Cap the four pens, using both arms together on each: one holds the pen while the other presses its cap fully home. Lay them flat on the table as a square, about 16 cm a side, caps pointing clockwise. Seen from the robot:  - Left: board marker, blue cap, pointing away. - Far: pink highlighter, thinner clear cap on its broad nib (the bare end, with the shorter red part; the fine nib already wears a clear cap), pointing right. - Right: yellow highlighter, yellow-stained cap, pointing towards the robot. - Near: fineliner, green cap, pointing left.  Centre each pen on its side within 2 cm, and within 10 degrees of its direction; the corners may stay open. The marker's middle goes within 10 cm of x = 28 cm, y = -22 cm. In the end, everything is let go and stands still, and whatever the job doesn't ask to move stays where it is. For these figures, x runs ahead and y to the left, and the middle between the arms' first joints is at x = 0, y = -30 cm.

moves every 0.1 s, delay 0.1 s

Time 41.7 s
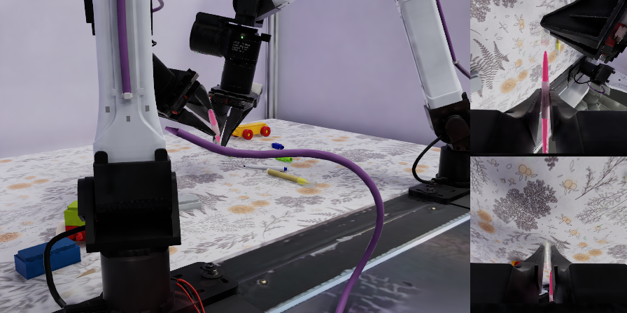C514 R493552462479598502596521479010 L492540442554568550554427542010

hold
R501502500
R501502501
R500502501
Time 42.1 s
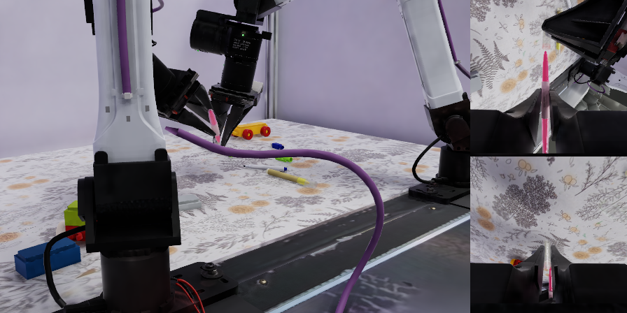C514 R493551461479598502596521480010 L492540442554568550554427542010

R501502501
R501502501
R501502501
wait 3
R501502499
R503503497
R502502497
R500499497
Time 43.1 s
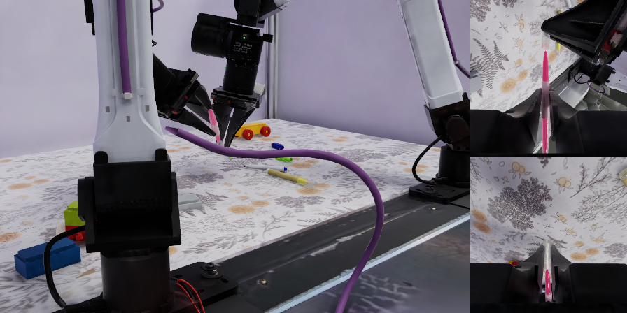C514 R495553461481598502596519479010 L492540442554568550554427542010

R497495498
R496495499
R496495499
R496496500
